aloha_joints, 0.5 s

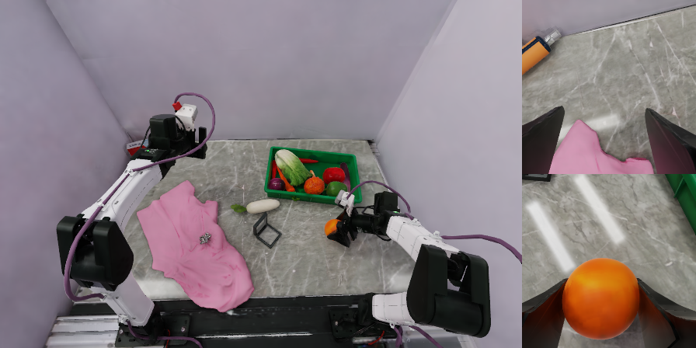R joints -15 83 39 -28 -53 -61, 278 -263 64, 40 72 -56, 85 -52 -7, 69. L joints -10 103 90 -14 3 5, 524 216 241, 87 -20 -45, -24 -97 -5, 85. Camera -73 5 823, 62 -3 -79, -4 -100 1
[-0.166, 1.797, 1.568, -0.248, 0.058, 0.085, 1.00, -0.261, 1.444, 0.687, -0.485, -0.929, -1.065, 0.80]

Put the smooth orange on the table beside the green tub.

[-0.166, 1.797, 1.568, -0.248, 0.058, 0.085, 1.00, -0.263, 1.514, 0.610, -0.388, -0.970, -1.081, 0.71]
